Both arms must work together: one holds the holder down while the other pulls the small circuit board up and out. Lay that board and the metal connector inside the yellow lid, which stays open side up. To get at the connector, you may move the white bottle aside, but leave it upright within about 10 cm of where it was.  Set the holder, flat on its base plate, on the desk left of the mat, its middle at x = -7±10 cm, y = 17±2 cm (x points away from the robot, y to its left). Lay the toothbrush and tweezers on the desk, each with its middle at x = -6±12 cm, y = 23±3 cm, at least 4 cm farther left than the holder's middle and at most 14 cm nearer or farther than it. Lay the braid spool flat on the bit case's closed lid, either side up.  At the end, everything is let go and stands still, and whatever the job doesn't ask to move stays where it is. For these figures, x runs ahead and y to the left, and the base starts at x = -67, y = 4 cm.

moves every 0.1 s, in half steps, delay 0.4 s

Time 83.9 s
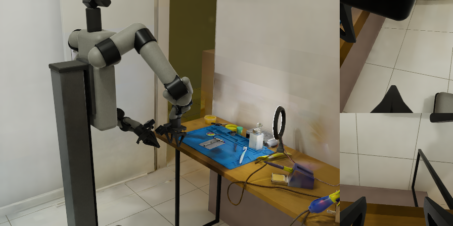C519 R505686675499600499435500576056e504591602 L486686669574554460441524423000e371620696

hold
hold
hold
hold
hold
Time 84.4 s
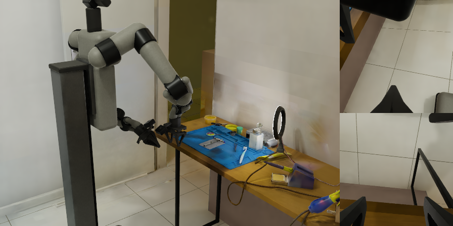C519 R505685676500600500434500575056e504591602 L487685669574554460441525423000e372620696

B505499501
B510499501
B515498500
B518497500
B519497500
B519497500
B519497500
B519497500
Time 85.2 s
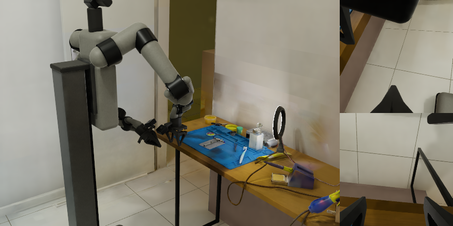C519 R506685677500600500434500575056e505591603 L488685670574554460441525423000e373620697

B519496500
B519496500
B519496500
B519497500
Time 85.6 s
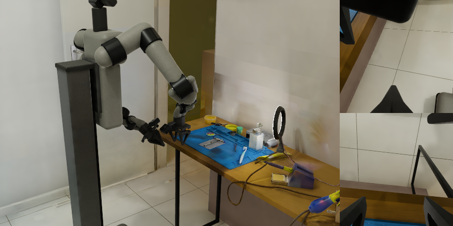C519 R510685680500600500434500575056e510591605 L493685673574554460441525423000e378620700

B519497500
B519497500
B519497500
B518496500
